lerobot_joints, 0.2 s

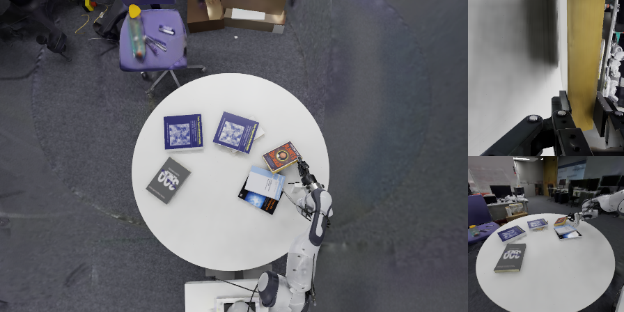R joints -36 82 12 -43 86 142 -30, 827 -378 56, 90 22 -37, 36 9 93, 24. Camera 745 2 1168, 10 -1 -99, -4 -100 0
{"j1.pos": -36.2, "j2.pos": 82.3, "j3.pos": 11.6, "j4.pos": -43.0, "j5.pos": 86.2, "j6.pos": 142.1, "j7.pos": -30.2, "grip.pos": 28}

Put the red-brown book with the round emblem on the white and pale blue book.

{"j1.pos": -37.2, "j2.pos": 80.8, "j3.pos": 12.5, "j4.pos": -45.2, "j5.pos": 87.4, "j6.pos": 141.5, "j7.pos": -32.1, "grip.pos": 0}
